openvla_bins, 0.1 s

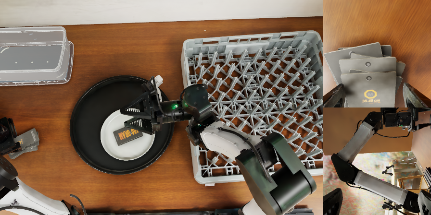R -90 26 701, -99 13 -7, -1 45 89, 78. L -492 116 902, 2 37 93, -45 -83 34, 60. Camera 900, -2 -37 -93

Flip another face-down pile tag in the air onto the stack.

128 128 128 128 128 128 214 127 128 129 128 129 128 127
